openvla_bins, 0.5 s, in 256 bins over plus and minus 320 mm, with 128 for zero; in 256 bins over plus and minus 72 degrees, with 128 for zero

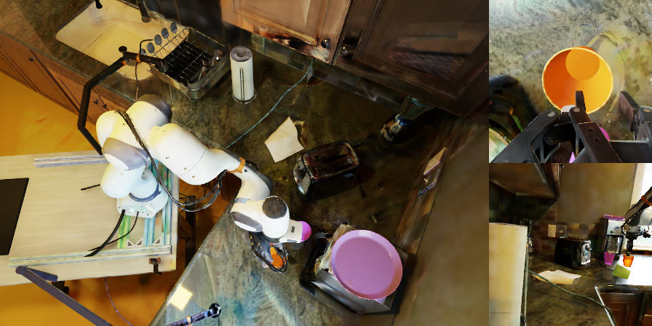R 116 316 1167, 9 55 83, -56 -66 50, 40. Camera 1287, -1 -46 -89

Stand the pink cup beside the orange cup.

143 111 134 128 128 128 117
